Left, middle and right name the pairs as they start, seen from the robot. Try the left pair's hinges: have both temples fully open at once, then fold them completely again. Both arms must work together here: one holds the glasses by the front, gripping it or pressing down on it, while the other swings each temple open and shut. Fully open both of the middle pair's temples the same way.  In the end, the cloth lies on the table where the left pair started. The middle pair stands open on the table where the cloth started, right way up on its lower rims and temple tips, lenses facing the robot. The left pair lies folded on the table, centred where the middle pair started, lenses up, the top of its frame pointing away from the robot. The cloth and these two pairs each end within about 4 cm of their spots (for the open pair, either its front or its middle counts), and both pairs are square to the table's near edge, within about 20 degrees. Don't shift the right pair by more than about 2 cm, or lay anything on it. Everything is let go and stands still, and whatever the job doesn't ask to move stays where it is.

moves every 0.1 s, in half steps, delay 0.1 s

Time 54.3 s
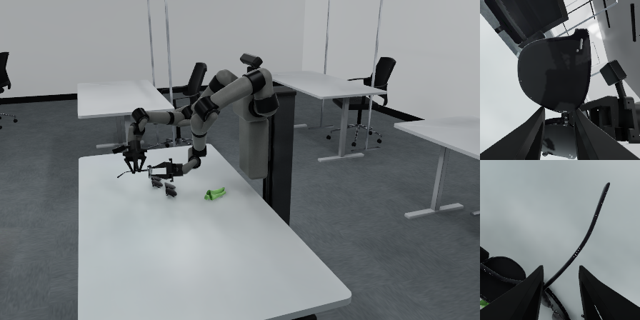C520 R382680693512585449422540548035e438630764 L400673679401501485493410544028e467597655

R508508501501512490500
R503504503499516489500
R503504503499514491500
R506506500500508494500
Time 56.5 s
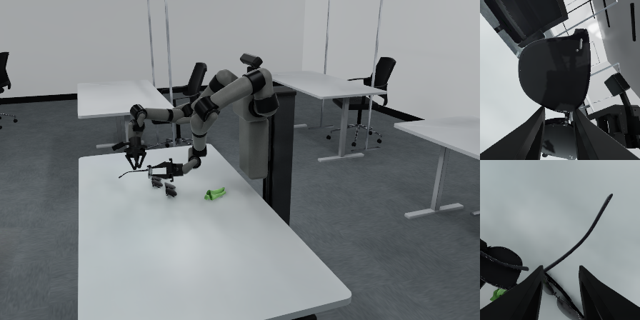C520 R381677699512585449427543553035e438626769 L400673679401501486493410544028e467597655

R500464481497468516500e489434515
R509468474498468518500e492444512
R517462463496468518500
R525462458496466518500
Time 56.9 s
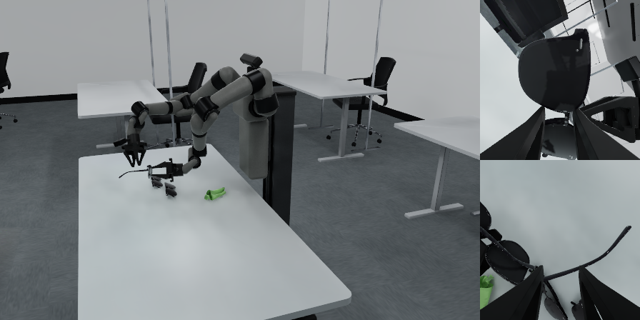C520 R382672695514586450412534534035e436616771 L400673679401501486493410544028e467597655

R531466453497464516500
R528466455496466518500
R528466457496466518500
R520476473499478510500
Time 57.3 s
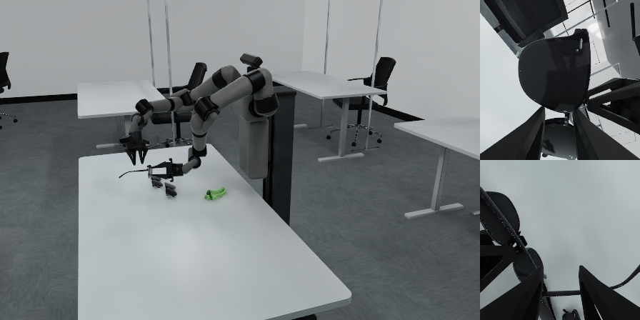C520 R387667686514586452403523512035e435612771 L400673679401501486493410544028e467597655

R517478476499480508500
R518478472499478510500
R524478468499476510500
R516482478498486506500
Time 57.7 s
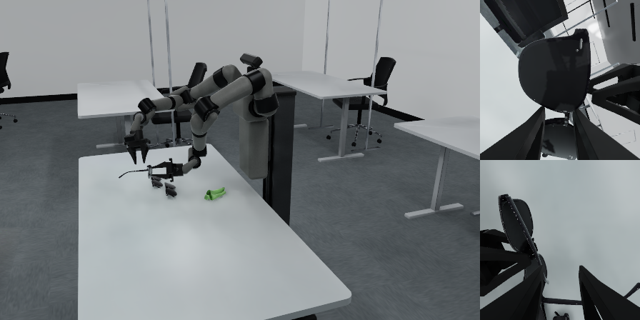C520 R390664682515587453401516499035e435609771 L400673679401501486493410544028e467597655

R515484480499488504500
R518484479498486506500
R519482477498484506500
R518482479499486504500
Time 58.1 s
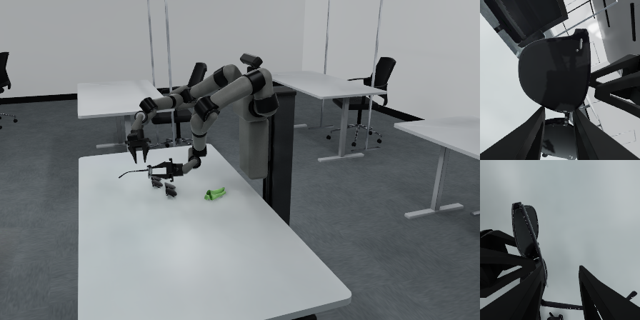C520 R391663680514588454401512492035e435607770 L400673679401501486493410544028e467597655

R515486480499488504500
R516486478499488504500
R518486479499488504500
R516488484499490502500
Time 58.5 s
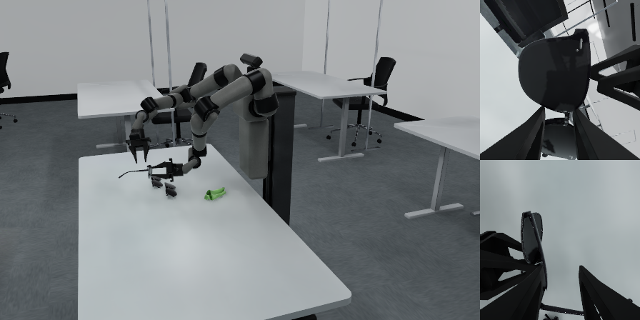C520 R392662677514588455401509486035e434607769 L400673679401501486493410544028e467597655

R512490489498494499500
R511492493
R509494492
R509494492
R509494492
R508494494
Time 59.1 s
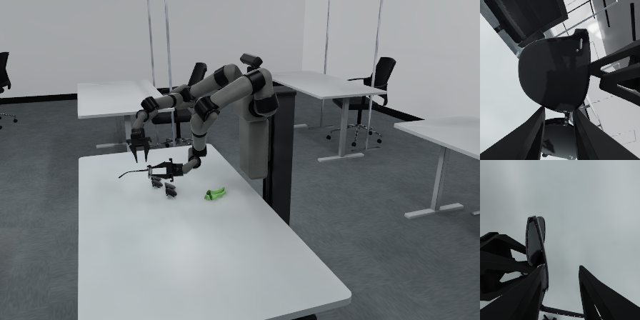C520 R393661677515588455402508484035e434606769 L400673679401501486493410544028e467597655

R506494496
R503496497
hold
hold
